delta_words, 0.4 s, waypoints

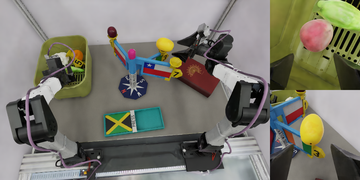R 211 549 518, -91 -1 42, 42 0 91, 83. L -436 723 425, -48 69 54, 84 20 50, 88. Camera 816, -1 89 45, 100 1 0

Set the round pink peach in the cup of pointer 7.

R right 0 tipaway 0 open 1 L left 14 down 21 away 25 tipaway 1 cw 2 tipleft 1 open 1
